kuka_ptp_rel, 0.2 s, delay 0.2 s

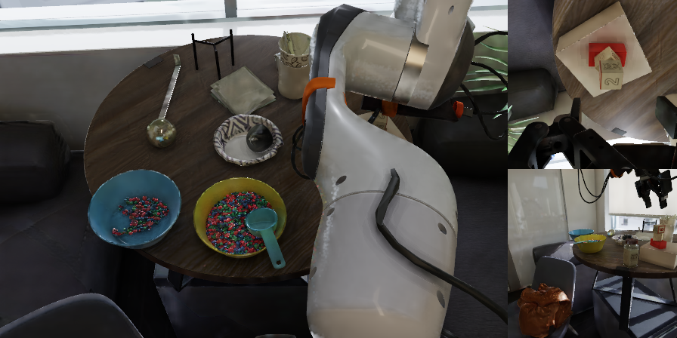R joints -20 22 -30 -73 14 116 -7, 561 -516 217, 28 -25 -93, 67 75 0, 75. Camera 144 -2 779, 55 -31 -78, -50 -87 -1

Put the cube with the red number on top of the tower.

PTP_REL {A1 0.19, A2 -0.40, A3 0.02, A4 -0.66, A5 -0.30, A6 0.59, A7 0.06}
